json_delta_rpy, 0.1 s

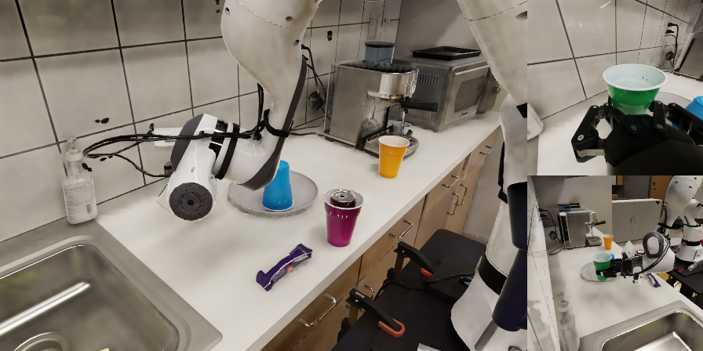R 686 70 277, 77 -59 -23, -61 -80 0, 72. Camera 5 545 654, 61 -65 -46, -73 -69 0

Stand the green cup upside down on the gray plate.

{"arm": {"position": {"x": -1.4, "y": -12.3, "z": 2.1}, "rotation": {"roll": 0.0, "pitch": -0.2, "yaw": -3.9}, "grip": 0.84}}
